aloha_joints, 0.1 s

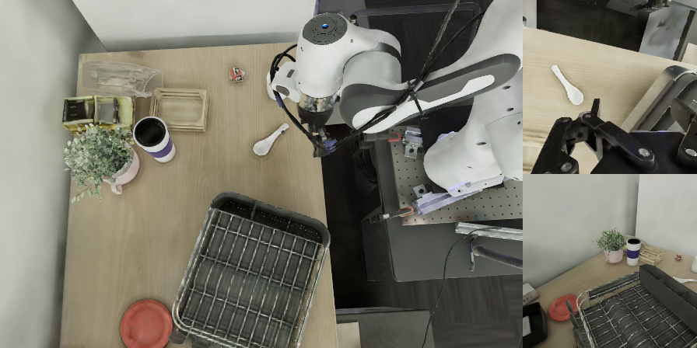R joints 4 -20 -12 -142 8 120 -24, 419 -29 272, -1 18 -98, -19 96 18, 89. Camera 551 302 1204, -1 -27 -96, -100 9 -1
[0.061, -0.346, -0.216, -2.475, 0.141, 2.102, -0.425, 1.00]

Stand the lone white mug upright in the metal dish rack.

[0.012, -0.197, -0.320, -2.404, 0.078, 2.168, -0.661, 1.00]
